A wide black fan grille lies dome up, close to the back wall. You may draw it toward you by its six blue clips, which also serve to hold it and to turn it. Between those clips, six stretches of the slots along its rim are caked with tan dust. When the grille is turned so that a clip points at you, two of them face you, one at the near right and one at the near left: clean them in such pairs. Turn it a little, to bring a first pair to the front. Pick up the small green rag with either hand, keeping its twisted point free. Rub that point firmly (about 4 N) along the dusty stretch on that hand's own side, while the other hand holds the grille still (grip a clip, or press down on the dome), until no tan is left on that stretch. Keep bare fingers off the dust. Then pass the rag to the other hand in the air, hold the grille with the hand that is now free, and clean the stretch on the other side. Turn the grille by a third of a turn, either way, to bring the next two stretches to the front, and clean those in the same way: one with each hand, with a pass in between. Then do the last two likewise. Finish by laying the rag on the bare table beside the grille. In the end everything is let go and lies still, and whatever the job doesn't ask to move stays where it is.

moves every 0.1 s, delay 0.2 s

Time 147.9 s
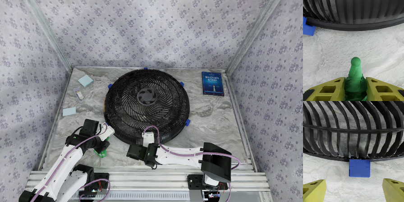C559 R498730312495590544600502507064 L442728319525593527577498436020

R509512511507503495500
R509512510507503495500
R509509509507503496500
R506504508506503497500
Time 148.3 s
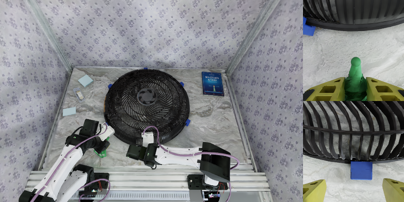C559 R498731313496589545600501507064 L442728319525593527577498436020

R503500506505502499500
R501499504503501500500
hold
hold
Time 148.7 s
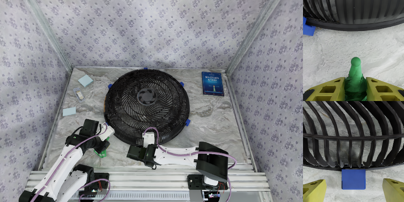C559 R500733315499587550600498505064 L442728319525593527577498436020

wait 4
R500503498
R499507498
R498510499
R497512499
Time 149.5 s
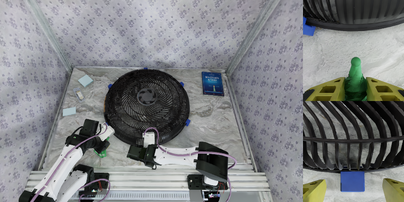C559 R500733315500586550600498505064 L442728319525593527577498436020

R497510499499500500460
R498506499499500501460
R497502499499500501460
R499502499499500500474
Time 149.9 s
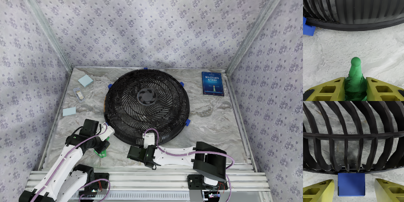C559 R500736315500586550600498504036 L442728319525593527577498436020

R500502498499500500474
R499502498499500500474
R499499498
R500496499
R504496497499493499490
R508497495498487498490
R523498495497476497490
R537498495496465495490
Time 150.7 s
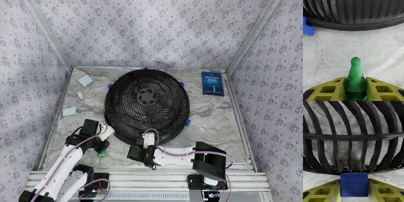C559 R500736315498586551600499505027 L442728319525593527577498436020

R547498498496457495490
R548499500496453495490
R543497505498451497490
R538497508499449499490
